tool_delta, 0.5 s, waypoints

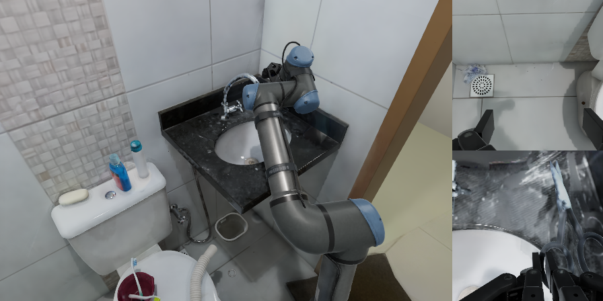R 180 656 947, -15 91 40, 89 -5 46, 8. L -580 771 186, -29 88 38, 80 0 60, 87. Camera 701, 0 68 74, 100 -1 0

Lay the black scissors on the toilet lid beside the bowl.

R442470396495508517492 L500500500500500500501
